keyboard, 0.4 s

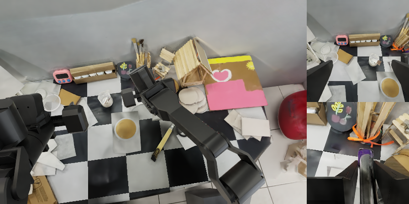R -27 676 326, -18 79 58, 96 1 28, 19. L -251 468 171, -9 63 77, 99 -2 13, 86. Camera 750, 0 93 37, 100 0 0

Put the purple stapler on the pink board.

R> d97 r54 s5 k1 e3 x19
